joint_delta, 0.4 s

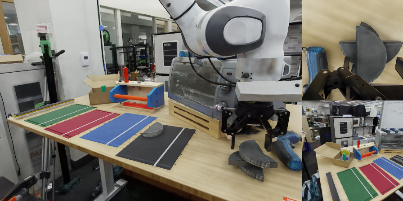R joints -17 26 -23 -116 16 138 -73, 460 -380 52, -1 1 -100, -36 93 2, 72. Camera -16 -410 305, 81 52 -28, 53 -85 -5

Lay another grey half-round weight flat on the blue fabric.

R500504501491501523498499
